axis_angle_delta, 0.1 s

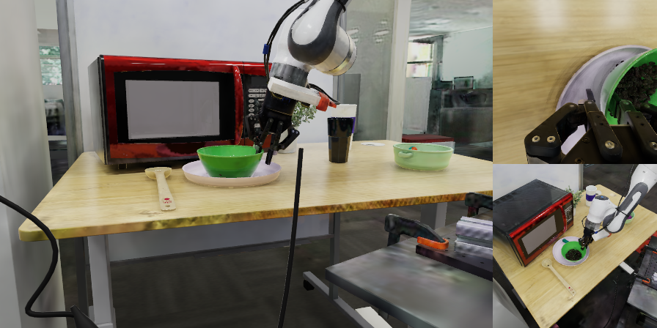R 539 155 55, 8 28 -96, 34 89 29, 25. Camera -178 673 219, 82 -54 -20, -55 -84 0

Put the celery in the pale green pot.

position: 0.2 0.2 0.7; rotation: 0.51 -0.86 -0.04 1.6; gripper: 4.6
